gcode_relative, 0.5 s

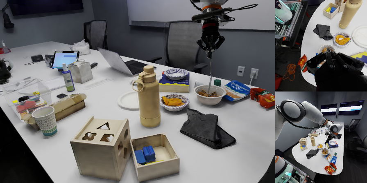R 496 -270 240, -28 49 -82, 96 21 -20, 4. Camera 99 554 491, 68 -60 -43, -69 -72 -9

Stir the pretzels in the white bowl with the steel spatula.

G91 G1 X-0.1 Y-0.1 Z-0.6 A0.0 B0.0 C0.0 S0.1
